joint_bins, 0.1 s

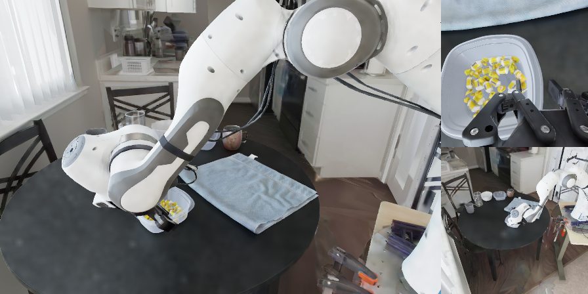R joints 21 54 3 -83 -34 110 -23, 607 139 46, -11 -59 -80, -93 34 -12, 49. Camera 152 589 550, 50 -76 -41, -83 -55 2

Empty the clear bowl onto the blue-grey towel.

128 128 128 128 128 128 128 145
